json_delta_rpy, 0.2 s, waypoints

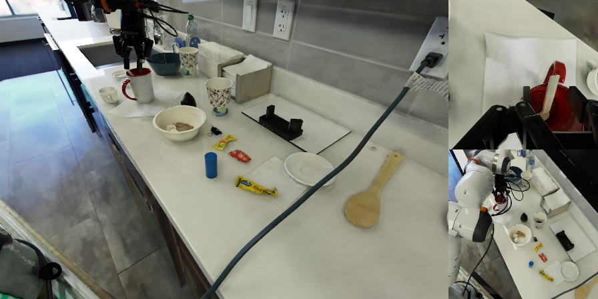R 563 252 136, -40 -11 -91, -27 96 0, 42. Camera 80 -399 393, 66 40 -64, 51 -86 0

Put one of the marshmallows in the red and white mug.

{"arm": {"position": {"x": 1.0, "y": -22.5, "z": 39.9}, "rotation": {"roll": 1.0, "pitch": -3.3, "yaw": 0.0}, "grip": 0.51}}
